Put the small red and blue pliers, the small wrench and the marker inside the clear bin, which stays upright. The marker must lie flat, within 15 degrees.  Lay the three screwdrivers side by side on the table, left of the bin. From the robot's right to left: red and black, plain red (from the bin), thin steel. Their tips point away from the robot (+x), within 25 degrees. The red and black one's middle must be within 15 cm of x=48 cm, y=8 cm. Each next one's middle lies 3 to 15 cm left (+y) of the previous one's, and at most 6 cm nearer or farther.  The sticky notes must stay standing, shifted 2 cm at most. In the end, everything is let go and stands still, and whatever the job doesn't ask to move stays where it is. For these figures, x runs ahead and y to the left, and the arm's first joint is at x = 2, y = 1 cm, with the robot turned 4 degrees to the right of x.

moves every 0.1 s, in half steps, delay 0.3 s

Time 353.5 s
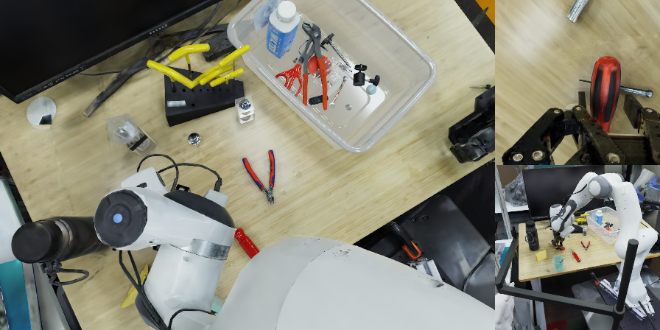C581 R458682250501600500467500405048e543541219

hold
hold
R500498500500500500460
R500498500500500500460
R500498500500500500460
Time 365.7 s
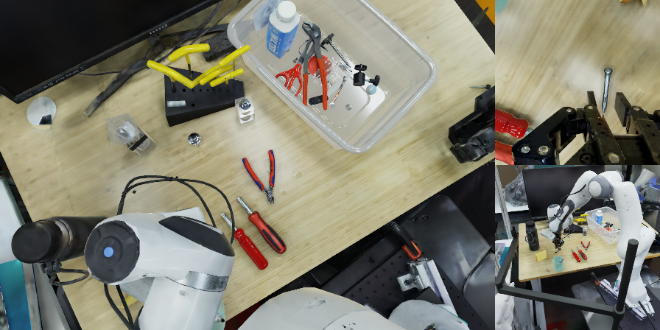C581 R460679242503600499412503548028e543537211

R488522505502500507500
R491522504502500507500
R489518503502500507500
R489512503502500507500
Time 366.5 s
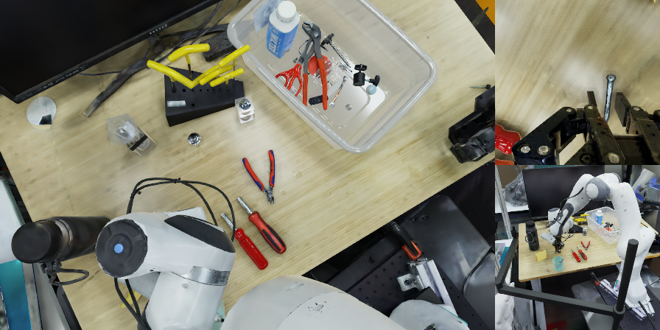C581 R460684242502600499412503548028e540540213

hold
hold
R505500497
R505500497
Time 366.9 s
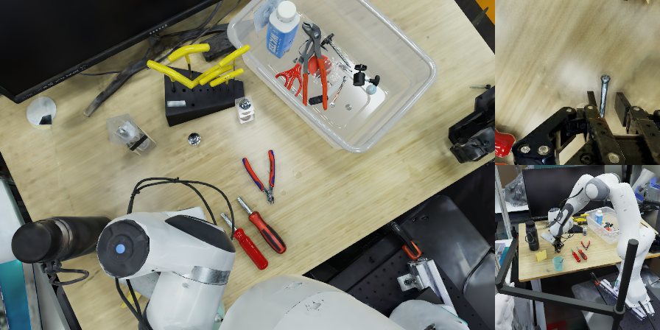C581 R458685242500600500412500548028e540540213

R505500497
R504498499
R504498499
R504498499
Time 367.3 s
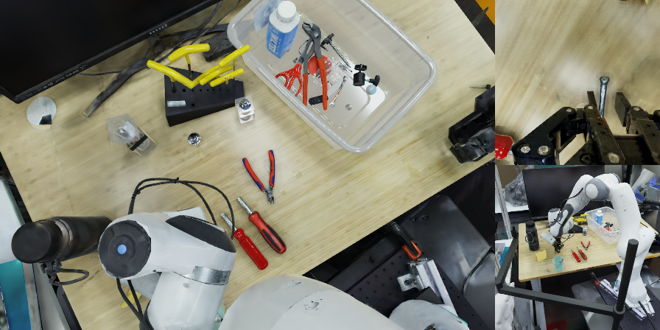C581 R458685242500600500412500548028e539541213

R504498499
R504498499501500498472
R504498499501500498472
R504498499501500498476
R502498499498500499486
R500498500498500499494
R500498500498500499494
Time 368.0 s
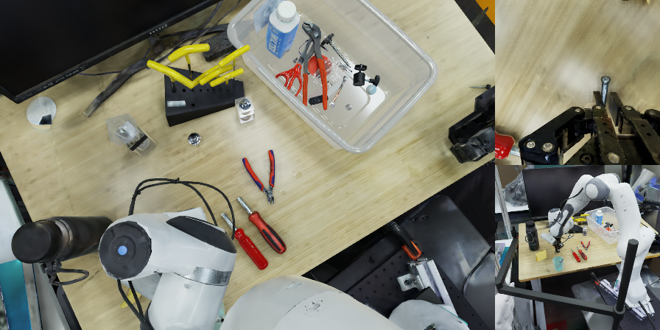C581 R458685242500600500412500548007e540540213

R500498500498500499494
hold
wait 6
R499498496
R499498496
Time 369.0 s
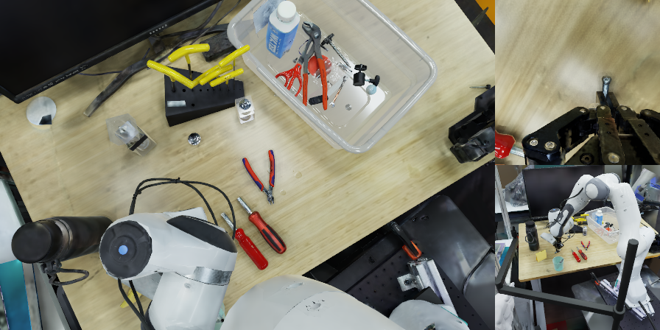C581 R459685243500600500412500548006e540540213

R499498496
R499498498
R499498498
R498500499
hold
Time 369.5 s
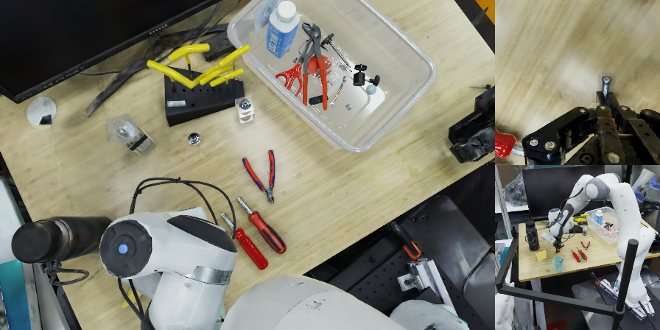C581 R459685242500600500412500548006e540540213

hold
hold
R498472501
R498444501
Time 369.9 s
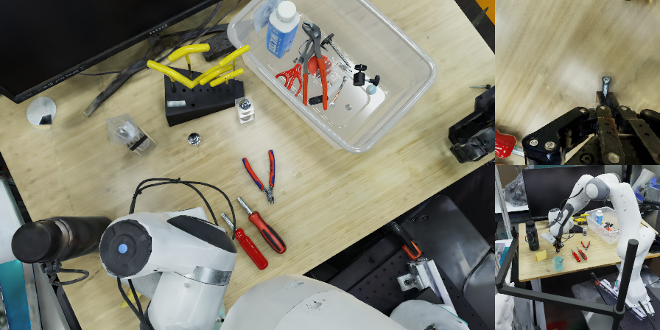C581 R459685242500600499412500548006e540540213

R505426497502486501494
R512418495502472501494
R531434486502460501494
R549452480500452500494
R563474474501448498494
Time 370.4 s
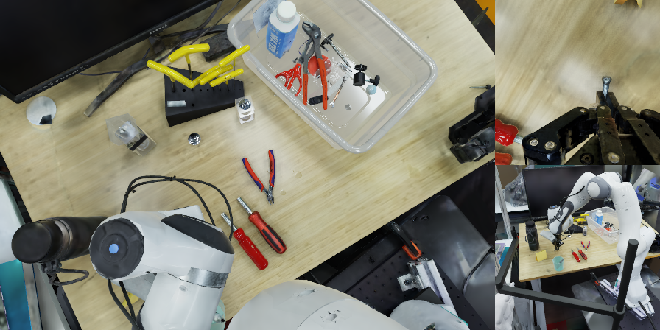C581 R458677242500600500410500543006e543537211

R570486471502444499494
R570494471502444501494
R570496471502442501494
R565498474503442503494
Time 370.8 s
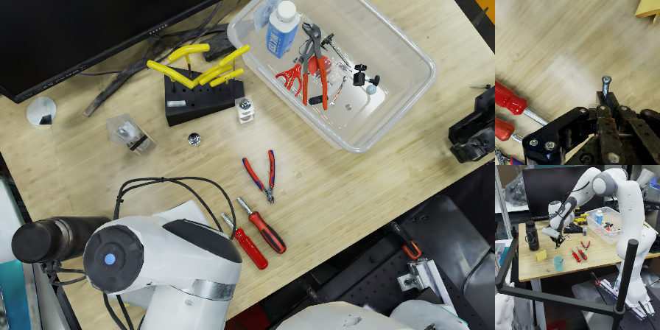C581 R463671239501600499402501519006e549532209

R562500477505442505494
R560502477504442507494
R560504477504442507494
R558508478504442507494
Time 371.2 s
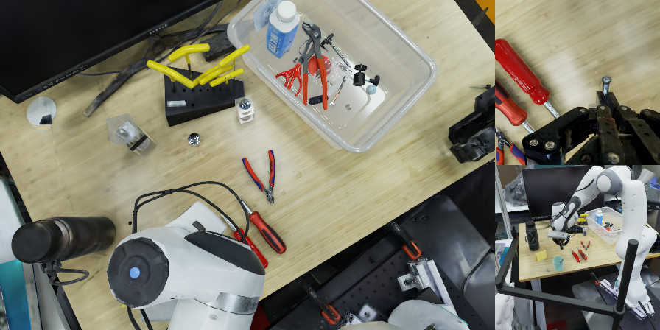C581 R473671235503600498401503486006e555528207

R556512478504444507494
R549520480504444507494
R542528482504444507494
R529522491504460507494
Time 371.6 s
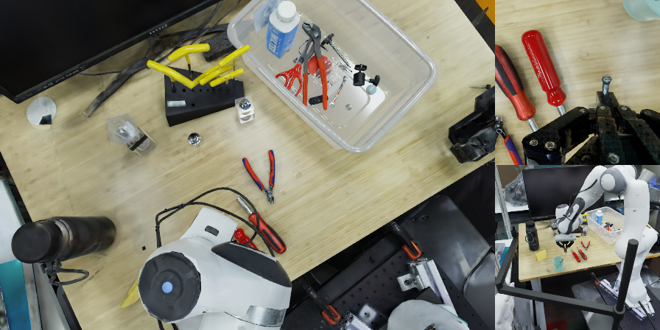C581 R480673231503600498408502461006e558526205

R515526498505472505494
R505526504507480506494
R498528506507484506494
R495532505504488507494
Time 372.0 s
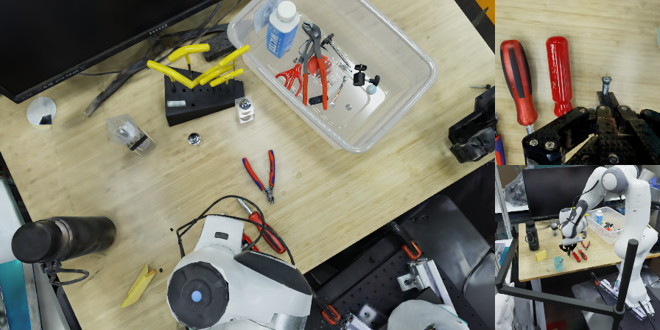C581 R486676228503600498418501442006e559526205

R494532507504492507494
R494532509504494507494
R493532511505496505494
R493532511505496505494
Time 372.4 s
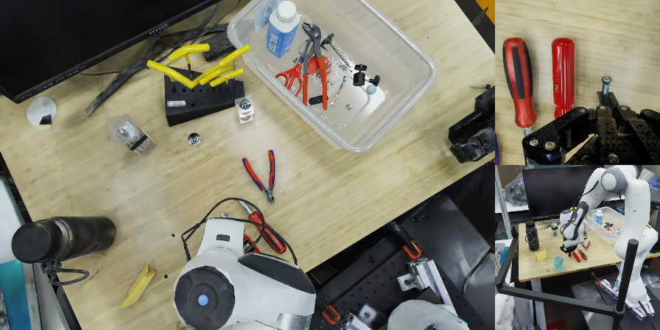C581 R487679228503600499422502438006e558526206

R492530508505498505494
R490524508505498505494
R488518505505500505494
R488514505505500505494
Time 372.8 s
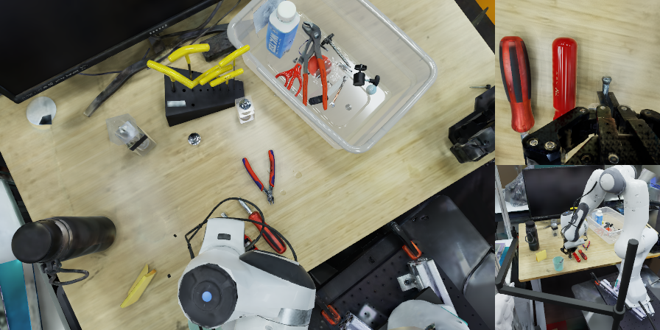C581 R487681228503600499423502436006e557527207

R486512507505500505494
R486510507505500505516
R486510507505500505516
R489510503503502505516
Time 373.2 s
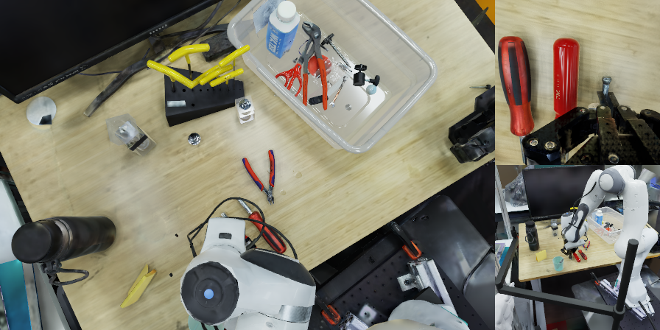C581 R488682228503600499423502436006e556528208

R492510500501502502505
R496506499
hold
hold
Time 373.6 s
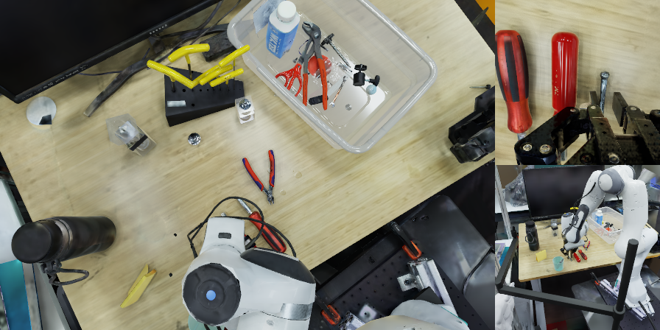C581 R486684229501600500423501436023e555529209

R498496501
hold
hold
hold
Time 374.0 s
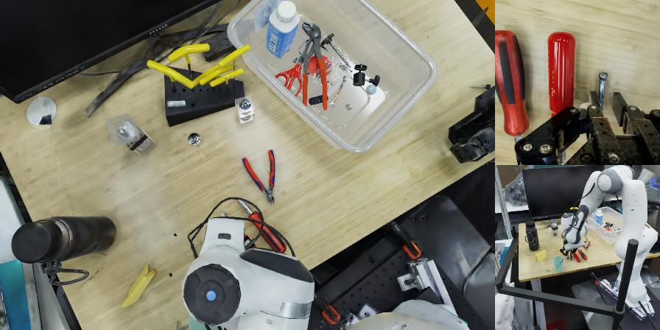C581 R486684229501600500423501436022e554529209

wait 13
R502474499
R502448499
R499418498499488502500
R497398495499476502500
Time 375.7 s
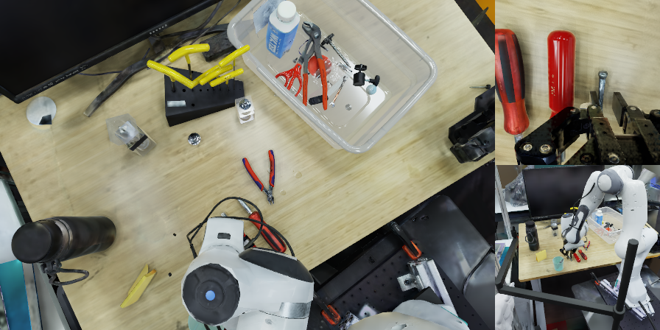C581 R486683229501600501423501436022e556528208

R493394486499460502505
R492400475499452502505
R486414461499446502500
R478426452498444501500
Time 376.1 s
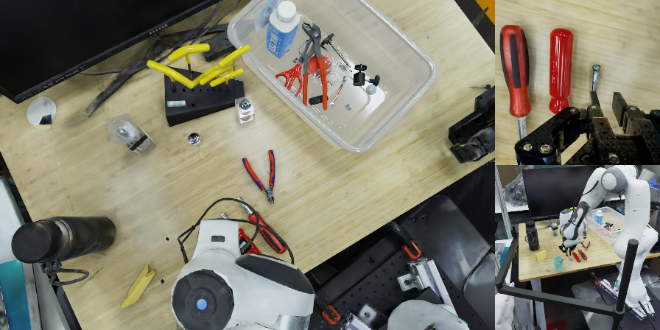C581 R484673228501600500429501430024e561525203

R471438447498444499500
R464446441496444499500
R464456441497450489500
R464464443496454478500
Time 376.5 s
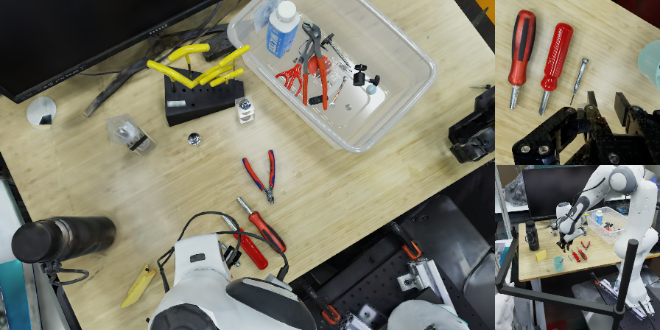C581 R481661222501600501450502414027e567521196

R464470449496456470500
R459476454497456466500
R454488456495458464500
R450496455492460462500
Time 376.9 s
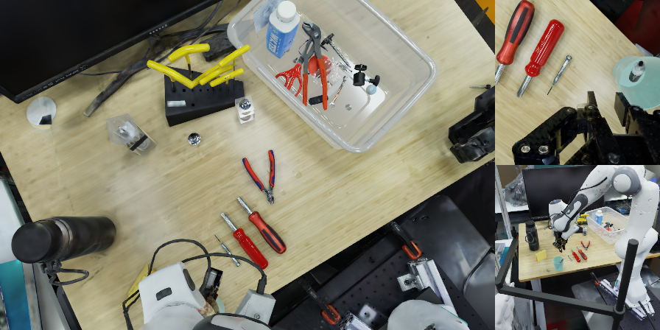C581 R478654212510599502471505405027e567521193

R455506469491470473500
R456512471490472477500
R463514475490474477500
R466512474490474477500
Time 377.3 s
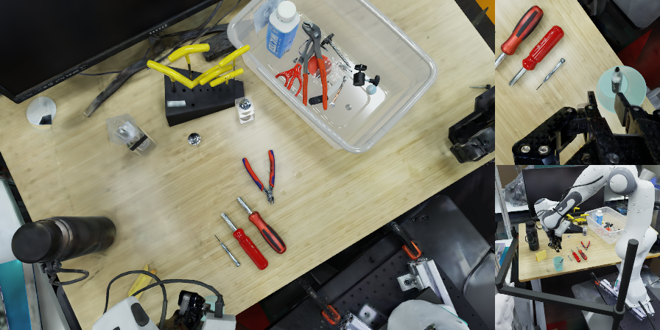C581 R475650205528596505489509401027e560524196

R467512477490480483500
R472518480492482485500
R479524486492482485500
R485528488492482485500
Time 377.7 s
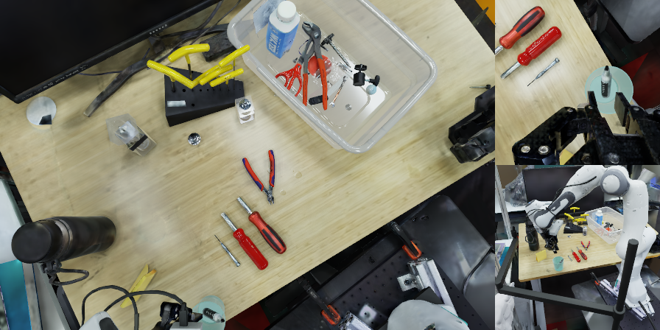C581 R473650201538592506500507400027e553528199

R485530488490482485500
R485530488490482485500
R484528489491484489500
R483524493493488494500
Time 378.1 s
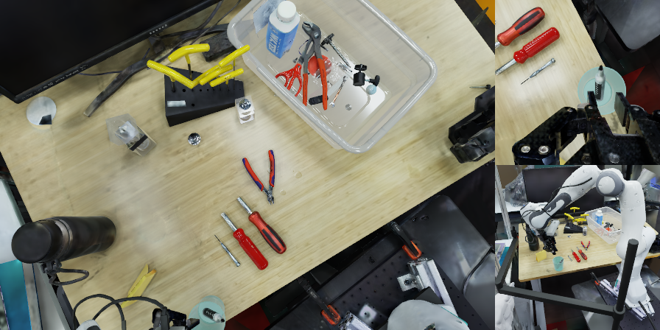C581 R473651199544590507506504400027e547531201

R484518498495490496500
R486514498494492498500
R485512500494494498500
R486512498496494499500
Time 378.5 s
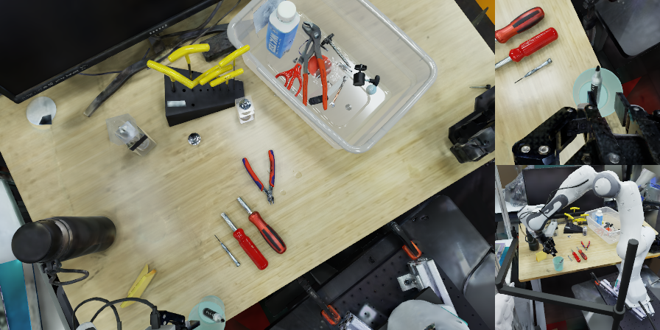C581 R473653198548587507510502401027e544534202

R488512499496496499500
R492510498
R494506498
hold
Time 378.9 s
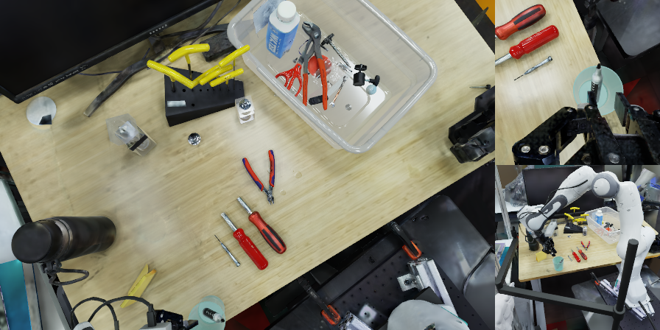C581 R471654198548587507513501401027e543535203

hold
hold
hold
hold
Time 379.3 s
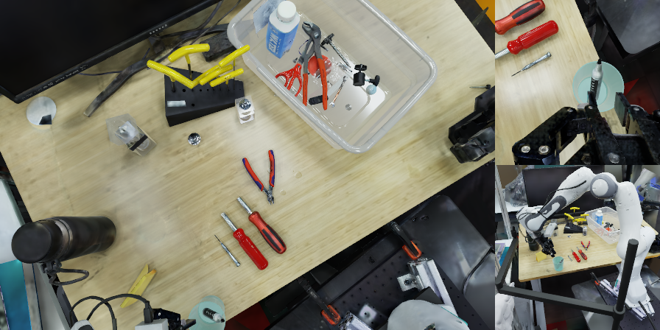C581 R470655198549587506513499401027e541536204

hold
R504498501
R504498501
R504498501
R504498501
R514516502
R524534502502498501500
R534552505
R533562507
R527562507
R519552507500502506500
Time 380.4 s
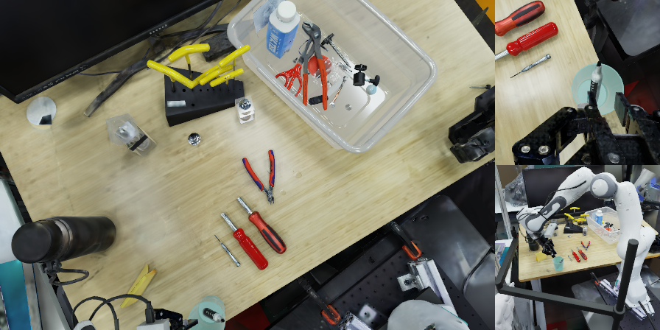C581 R473657198550586507515500401027e541536204

R513546506498502506500
R509540505498502506500
R507538506498504506500
R505536505500504506500
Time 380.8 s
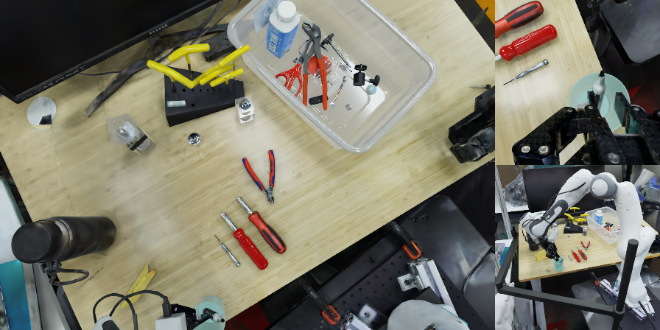C581 R477663198550586508516500401027e541536204

R503532505500504506500
R501532504500504506500
R501534502498504506500
R501534502498504506500
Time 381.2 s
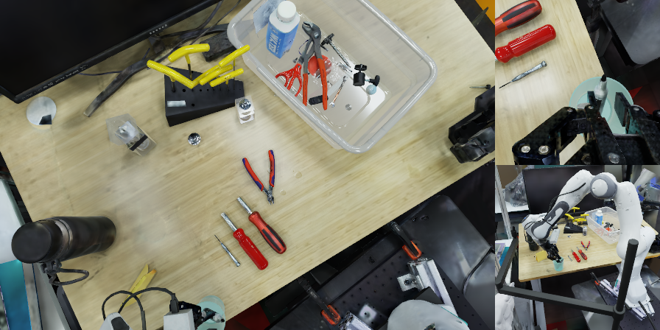C581 R479666199550586508516500401027e541536204

R499530504500504506500
R497526503500504506500
R495522503500504506500
R495520503500506506500
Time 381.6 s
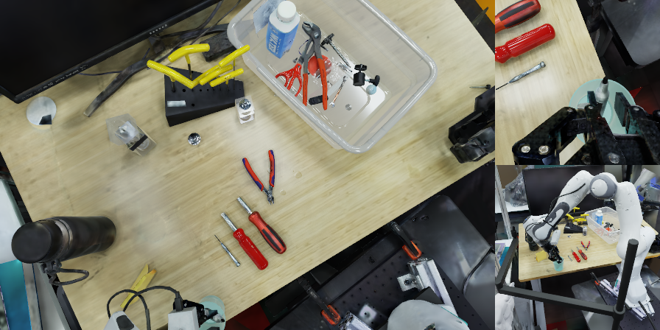C581 R480668199550586508517500401027e541536204

R495518503500506506500
R498516501499506504500
R499512502
R498506499
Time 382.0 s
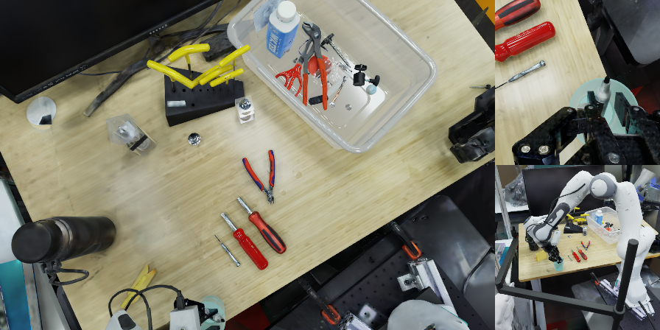C581 R480669199549587508516500401027e541536205

hold
hold
hold
hold
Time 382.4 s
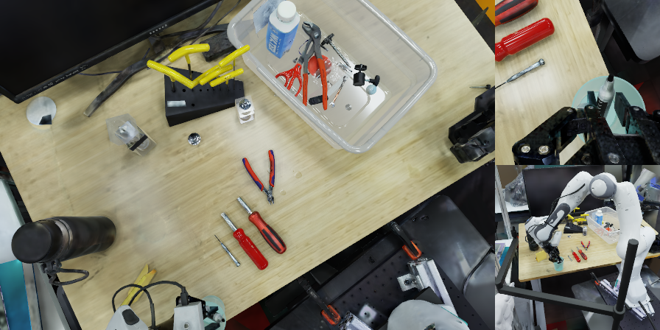C581 R480671200548587507514500401027e541537205

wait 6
R499498498500498500473
R499498498500500500473
R501498498500500500477
R501498498500500500484
R500498500500500500484
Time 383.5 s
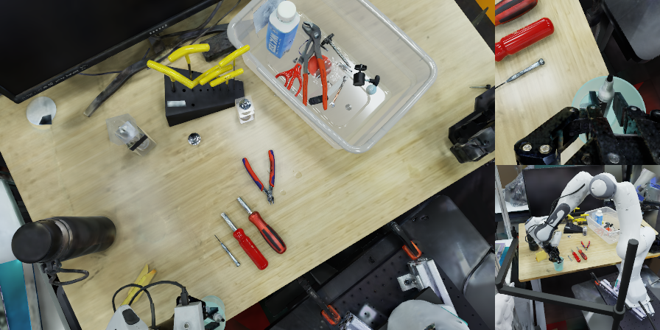C581 R480671199548587507514500401017e541536205

R500498500500500500484
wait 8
R508472500
R512446501
R524402502502500501490
R536366506502502499490
R554366531509514506490
R567384558513526514490
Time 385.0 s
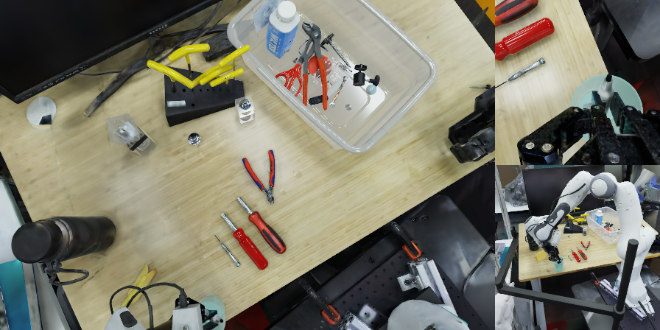C581 R479665199548588507513501401017e545533203

R580418578514534516490
R586446588516538519490
R571470575514534518490
R563484573511534520490
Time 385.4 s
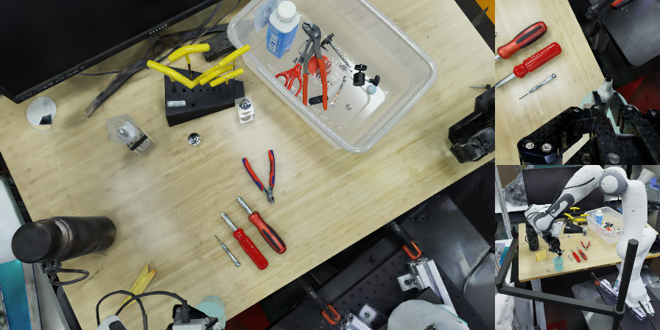C581 R485648206544590507502507400016e557525197

R559488574511536520490
R553490566509534519490
R553488572511536520490
R554486575511538522490
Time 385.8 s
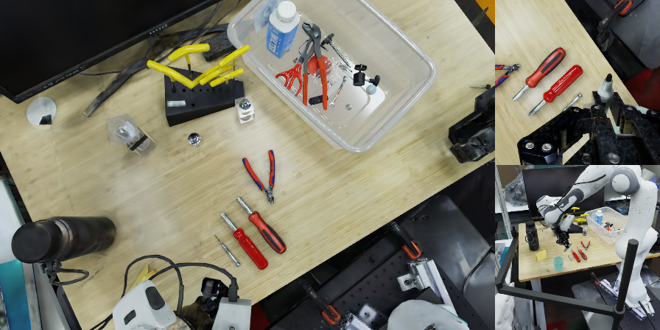C581 R492644216539592506487512402016e567521193

R549488565509534519490
R551488570509534521490
R553488572509536521490
R549490565509534519490
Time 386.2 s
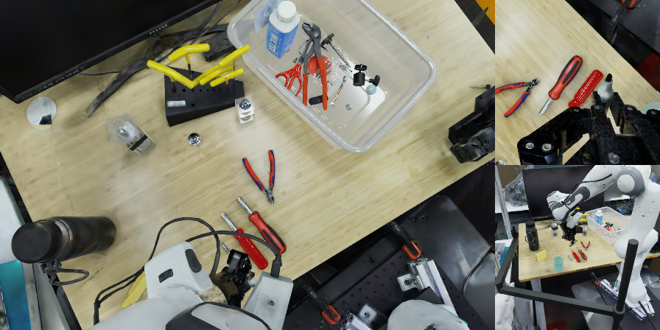C581 R499642228531595504467515407016e576519189

R550488569507536519490
R551486572507538521490
R544488566507534519490
R547488571507536519490
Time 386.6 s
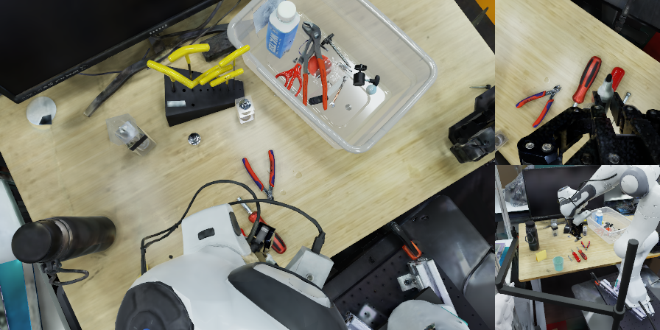C581 R505640238524597503451515414016e581518186

R549488573505538518490
R545490564504536518490
R548490569504538518490
R549488573503540519490
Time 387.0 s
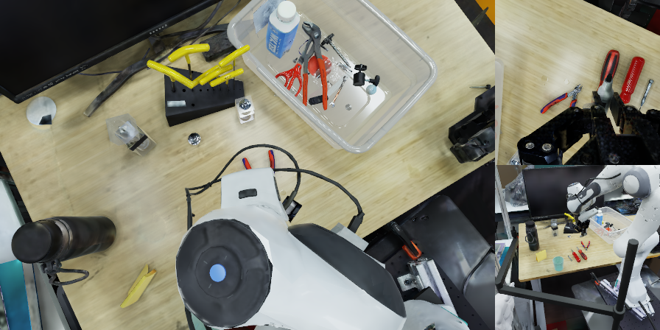C581 R511638249517598502435513425016e585518184

R542490565504536518490
R546490568504536518490
R547490573502538517490
R542490565502534515490
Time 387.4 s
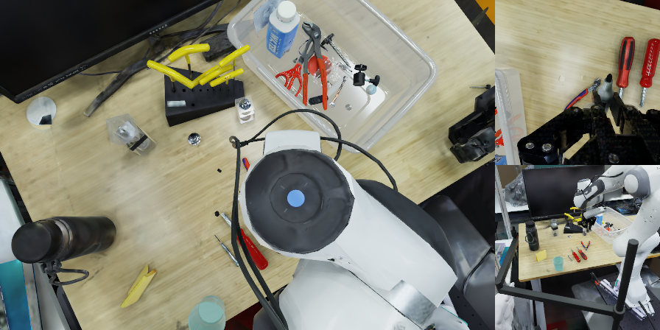C581 R517636259511599501423509436016e587517183

R545490570501538513490
R544488574502540509490
R539486571500538506490
R539486579499538502490
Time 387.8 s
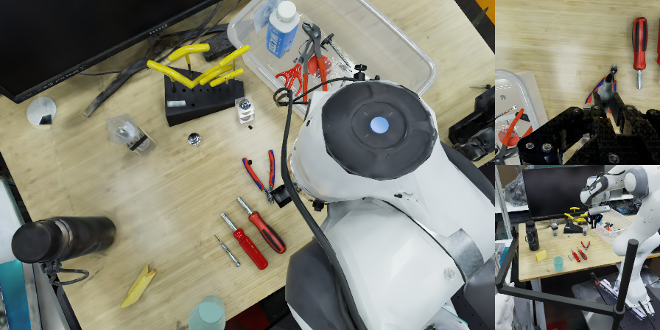C581 R523634269504600500413504450016e588517184

R539488585498540499490
R538494581497538497490
R545496585496538493490
R549496588494540490490
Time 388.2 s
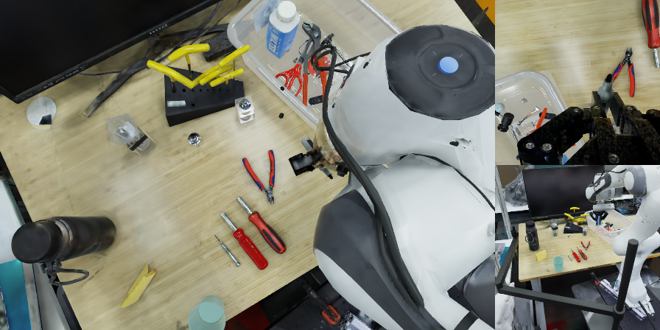C581 R530631280501600501405502470016e588517186

R550496584495538488490
R555496589495538486490
R558500592495538486490
R556502586495536486490
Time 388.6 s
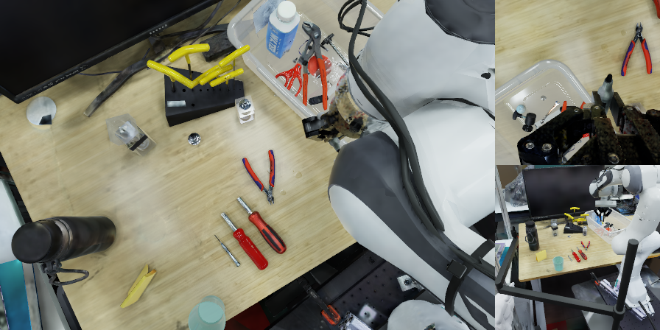C581 R535629289502600501401502487016e586518191

R557516586495538486490
R560532585495540486490
R556538575497536487490
R556558567497538487490
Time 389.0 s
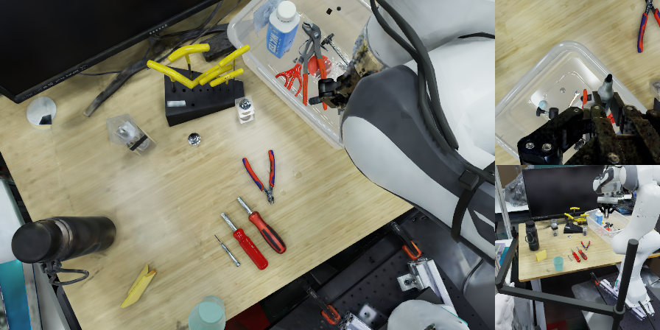C581 R541628300505600500400505505016e584518198

R554572560498540485490
R548576552499536487490
R543588547501536488490
R540596542503538488490
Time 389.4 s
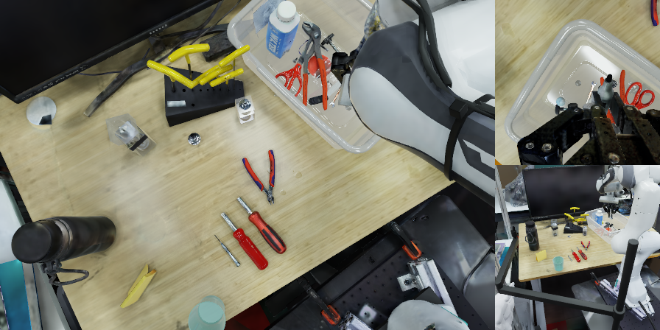C581 R548633308508600497404509525016e582520207

R536592535503536488490
R534598528506536487490
R533600523506538487490
R530596519506534487490
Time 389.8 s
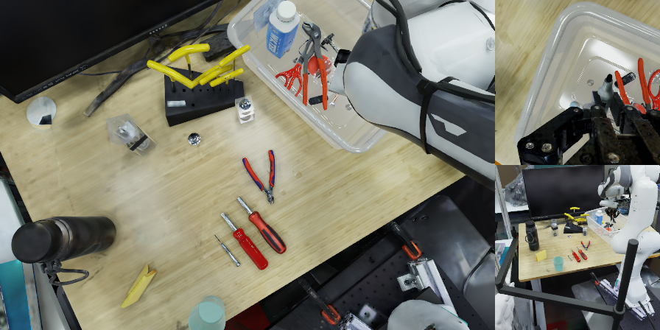C581 R553646313512599495411513545016e579523216

R528600512505534489490
R525598507505534489490
R524590502505532489490
R520572501505524489490
